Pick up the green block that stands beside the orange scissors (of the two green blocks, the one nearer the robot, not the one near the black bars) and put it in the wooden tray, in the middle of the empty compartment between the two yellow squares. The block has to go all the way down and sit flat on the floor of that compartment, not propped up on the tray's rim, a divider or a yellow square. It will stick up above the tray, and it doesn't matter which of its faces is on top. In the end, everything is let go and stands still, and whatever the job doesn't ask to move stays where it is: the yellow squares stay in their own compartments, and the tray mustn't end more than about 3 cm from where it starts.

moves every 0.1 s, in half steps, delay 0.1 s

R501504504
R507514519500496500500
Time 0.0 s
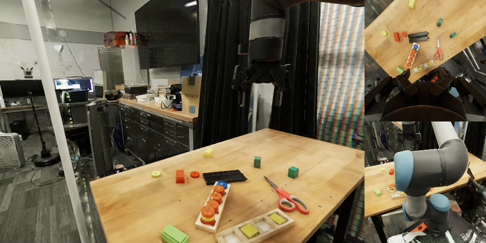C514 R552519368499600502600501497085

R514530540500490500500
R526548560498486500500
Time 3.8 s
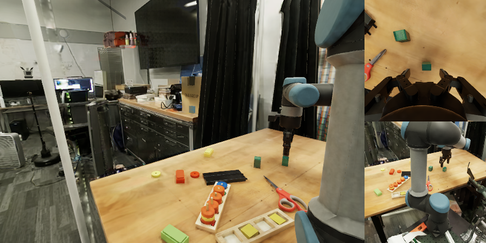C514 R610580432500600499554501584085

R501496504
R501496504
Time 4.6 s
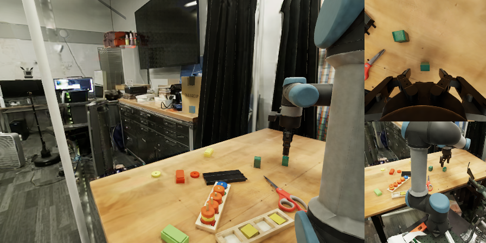C514 R610580432500600500553500585082

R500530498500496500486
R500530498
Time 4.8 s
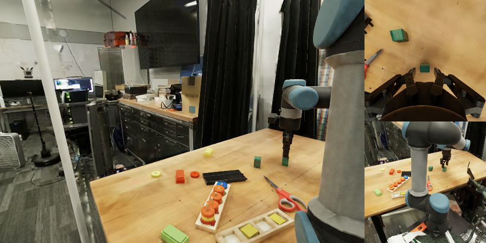C514 R611583433500600500552500585054

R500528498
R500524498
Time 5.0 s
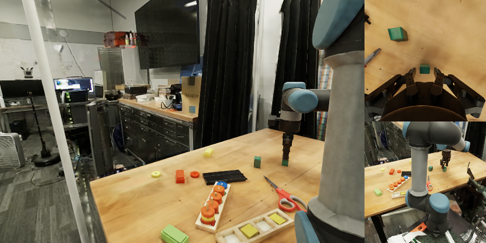C514 R611585433500600501551500586054

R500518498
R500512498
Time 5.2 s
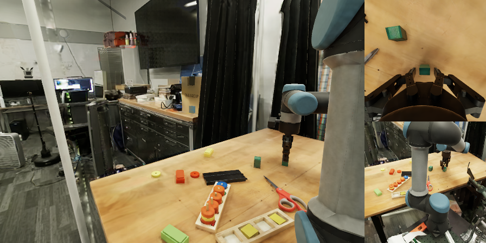C514 R611587433500600501551500586054

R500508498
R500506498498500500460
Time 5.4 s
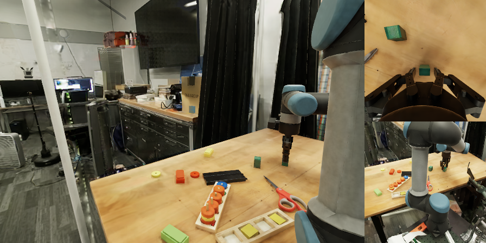C514 R611588433500600501551500586054

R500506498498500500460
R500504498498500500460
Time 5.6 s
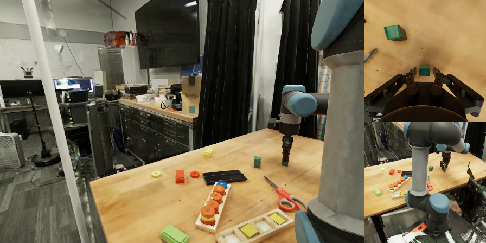C514 R611588433500600500551500586044

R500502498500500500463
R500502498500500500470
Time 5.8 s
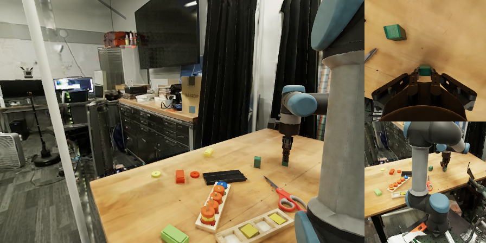C514 R611588433500600500551500586030

R500502500500500500470
R500502500500500500470
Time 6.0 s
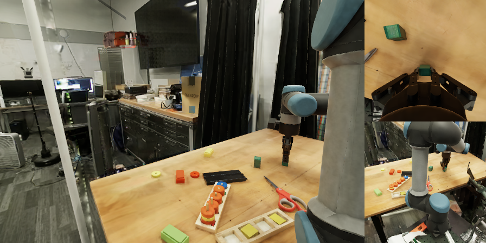C514 R611588433500600500551500586030

hold
hold
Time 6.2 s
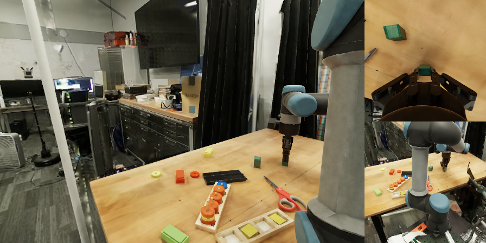C514 R611588433500600500551499586030

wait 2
R498490498
R498478498
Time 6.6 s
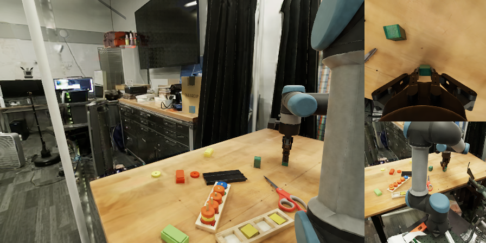C514 R611588433500600500551499586030

R500468498
R500470500
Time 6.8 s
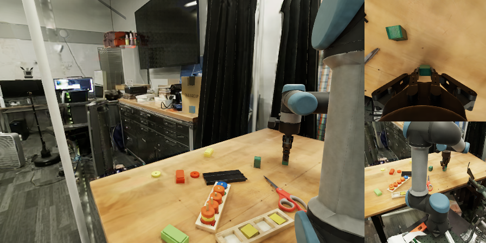C514 R611586432500600500551500586030

R500468502
R500466502
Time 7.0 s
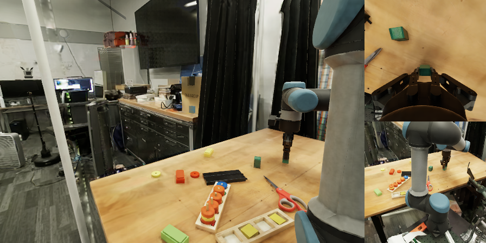C514 R611584432500600500551500586030

R501460504
R500460502
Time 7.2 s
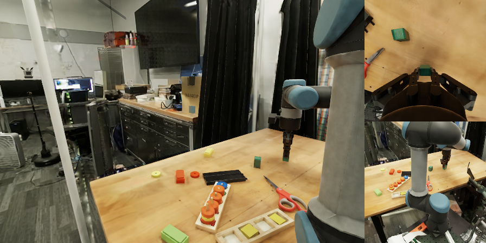C514 R611582432500600500551500586030

R499468504
R500480502
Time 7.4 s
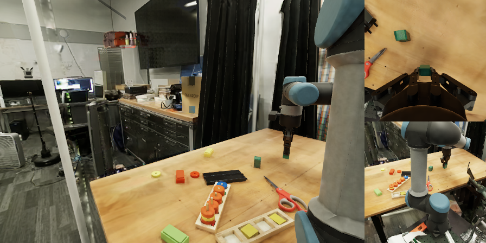C514 R611579432500600500551500586030

R501490504
R500492502
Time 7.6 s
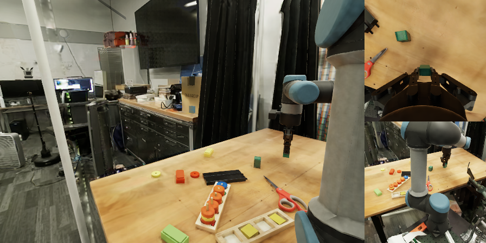C514 R610578432500600500551500586030

R500492502
R500492502
R502494502
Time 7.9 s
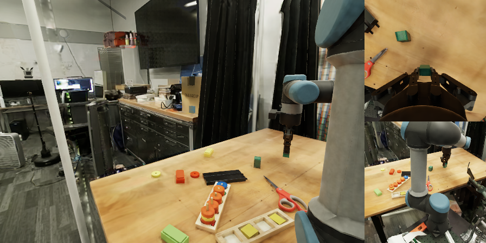C514 R610578432500600500551500586030

R500496502
R500496500
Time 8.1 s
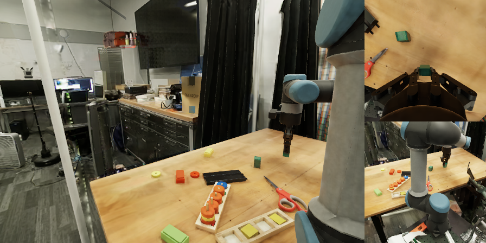C514 R610577432500600500551500586030

hold
hold
hold
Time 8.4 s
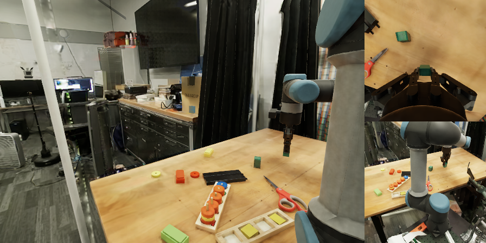C514 R610577432500600500551500586030

hold
R483498492500496500490
R436488465500484500490
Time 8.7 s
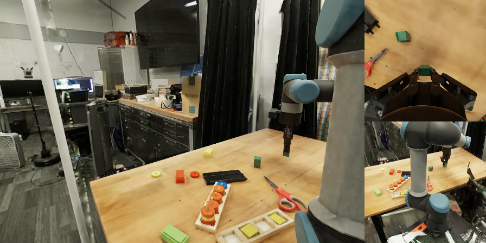C514 R610577432500600500551500586030

R376478422498468500490
R324474372498450500490
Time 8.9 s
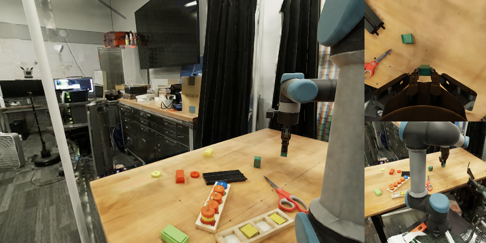C514 R604576429500600500546500589030

R301478326500438500490
R304488286500430500490
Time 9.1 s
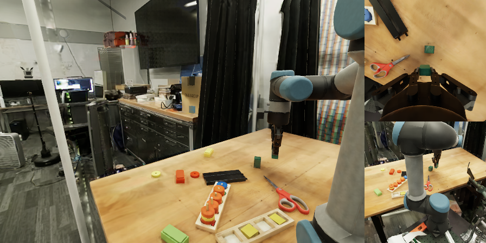C514 R587573417500600500531500595030

R326500261500428500490
R361514254498428500490
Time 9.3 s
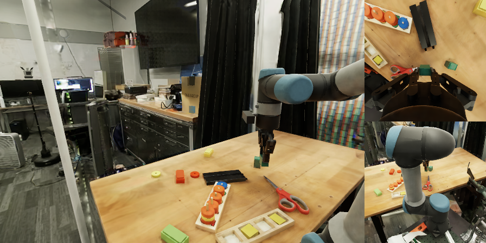C514 R570572397500600500509500600030

R400526266500432500490
R438534297498440500490
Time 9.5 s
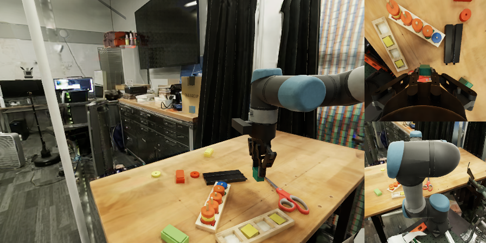C514 R557573375500600500487500599029

R466534342500454500490
R486524401498470500490
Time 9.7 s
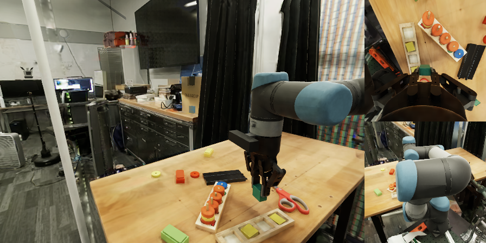C514 R553575360500600501472499596029

R497514453500486500490
R500506486
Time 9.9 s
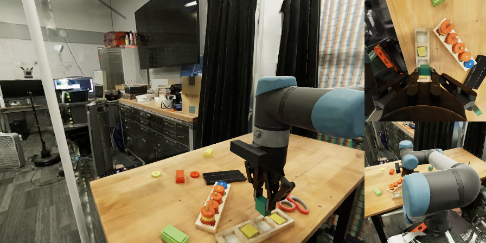C514 R551577349500600501461499592029

R501504496
R500504498
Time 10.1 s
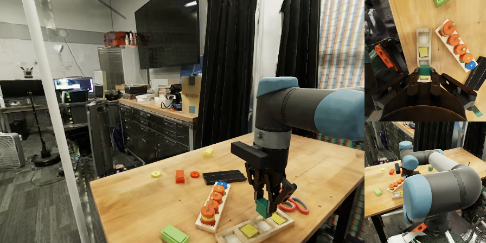C514 R551577348500600501460499592029

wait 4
R500508498
R501516496
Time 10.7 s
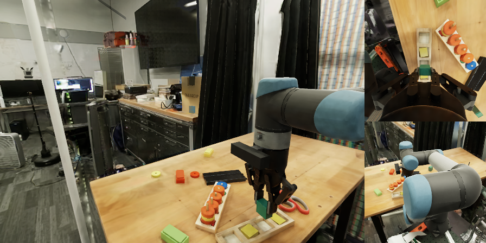C514 R551578348500600500460500592029

R501520496
R500512498
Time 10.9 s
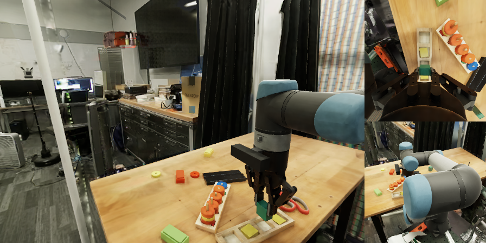C514 R551579348500600500460500592029

R500510498
R502510498
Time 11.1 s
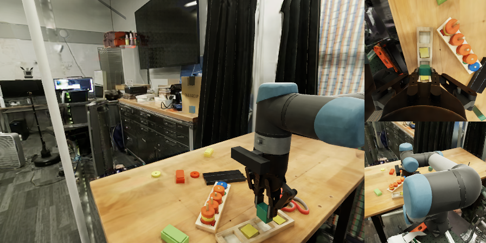C514 R551580348500600500460500592029

R502514498
R500512500
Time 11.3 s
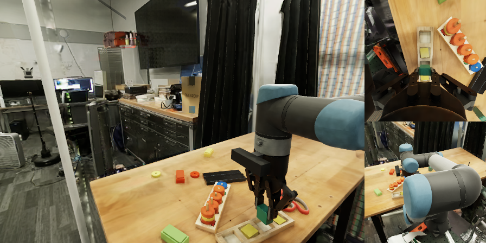C514 R551582347500600500460500591029

R500508500
R500508500
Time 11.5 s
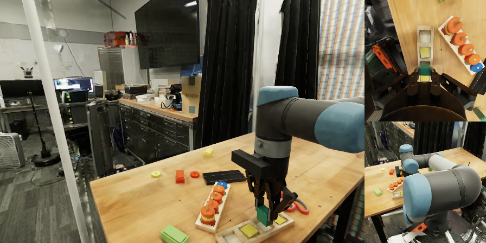C514 R551583347500600500460500591029

R500508500
R500510500
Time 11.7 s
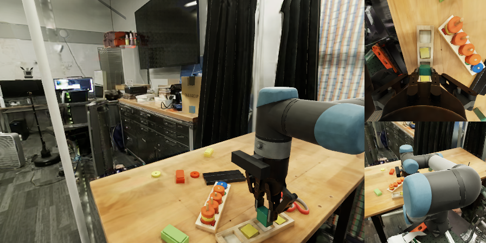C514 R551583347500600500460500591029

R500508500
R500508500
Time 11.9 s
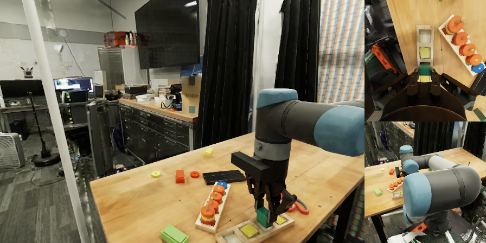C514 R551584347500600500460500591029

R500506500
R500506500
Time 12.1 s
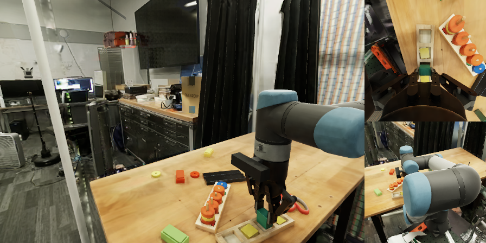C514 R551584347500600500460500591029

R500506500
R500506500
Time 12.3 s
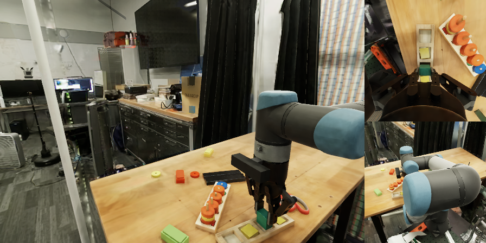C514 R551585347500600500460500591029

R500506500
R500506500
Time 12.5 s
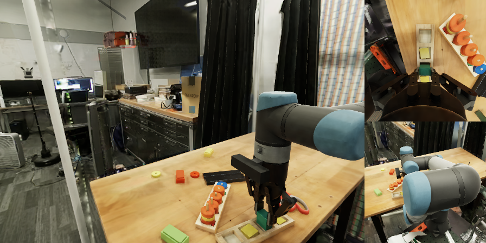C514 R551585347500600500460500591029

R500506500
R500506500
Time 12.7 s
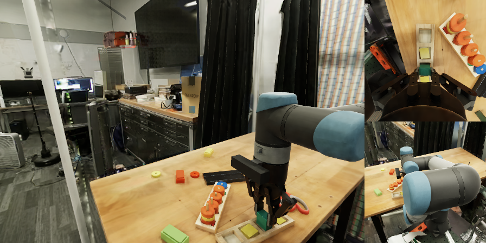C514 R551586347500600500460500591029

R500506500
R500508500
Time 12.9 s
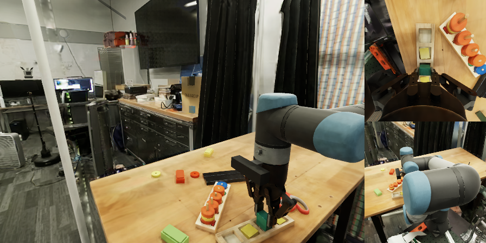C514 R551586347500600500460500591029

R500506500
R500504500
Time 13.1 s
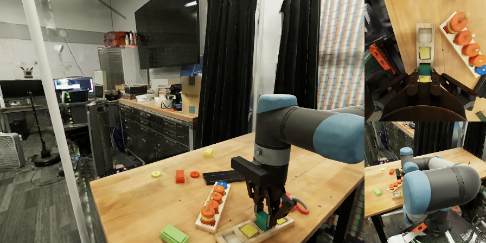C514 R551587347500600500460500591029

hold
hold
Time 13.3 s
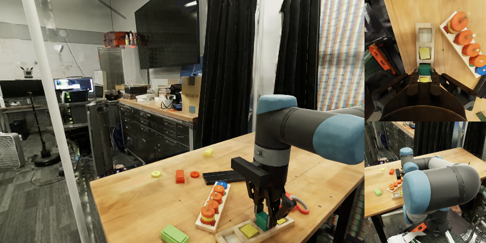C514 R551587347500600500460500591029

hold
R500500500500500500516
R500500500500500500516
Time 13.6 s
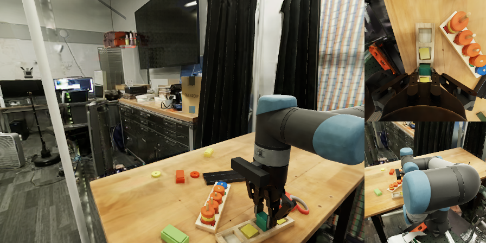C514 R551587347500600500460500592029

R500498500500500500516
R500498500500500500509
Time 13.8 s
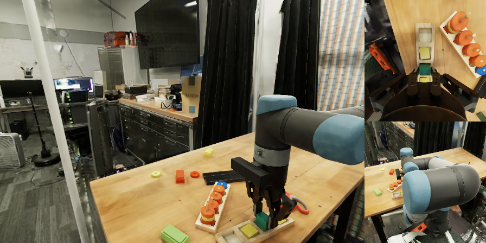C514 R551587347500600500460500592041

R500486500
R500474502
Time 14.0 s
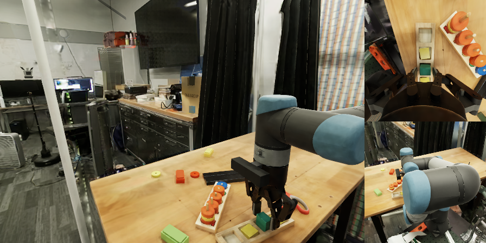C514 R551587347500600500460500592045

R500464502
R500470502
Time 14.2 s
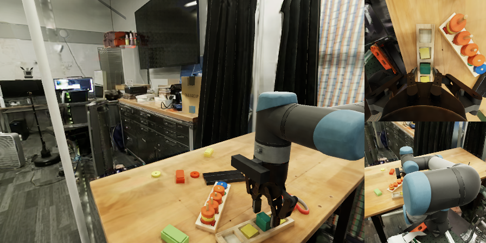C514 R551585347500600500460500592045

R500470500500500500513
R500468500500500500513
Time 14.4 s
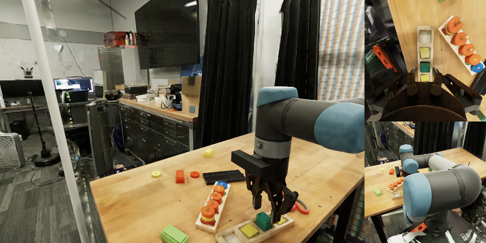C514 R551582347500600500460500592046

R500464502500500500512
R500464502
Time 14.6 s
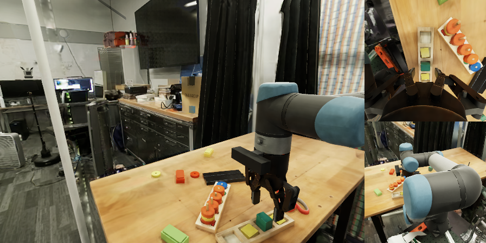C514 R551580347500600500460500592058

R500464502
R500468502
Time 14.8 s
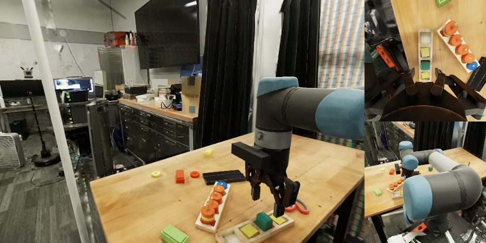C514 R551577347500600499460501591059

R500480502
R500492502
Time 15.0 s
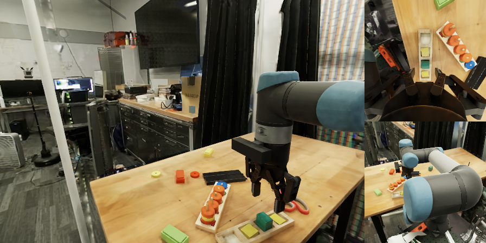C514 R551574347500600500460501591059

hold
hold
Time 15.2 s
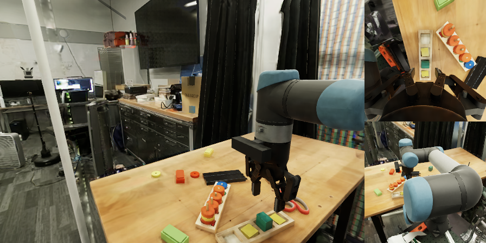C514 R551574347500600500460501591059

hold
hold
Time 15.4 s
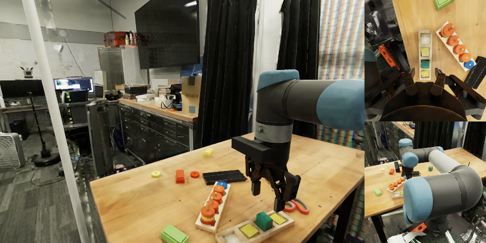C514 R551574347500600500460500591059

hold
hold
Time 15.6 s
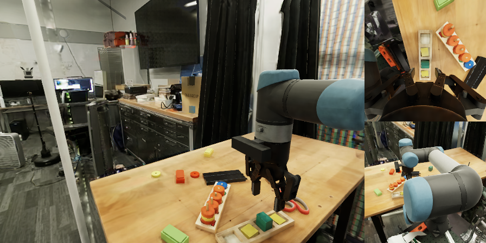C514 R551574347500600500460500591059

hold
hold
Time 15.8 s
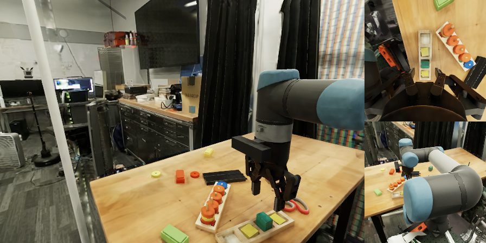C514 R551574347500600500460500591059

hold
hold
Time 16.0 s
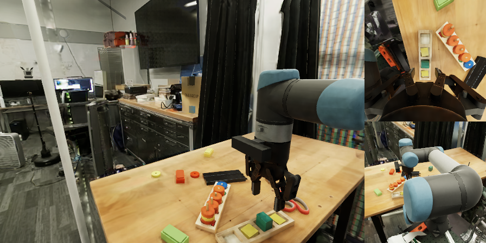C514 R551574347500600500460500591059

hold
hold
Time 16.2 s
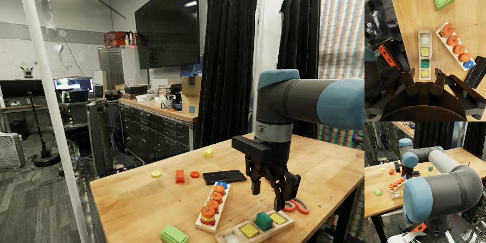C514 R551574347500600500460500591059

done
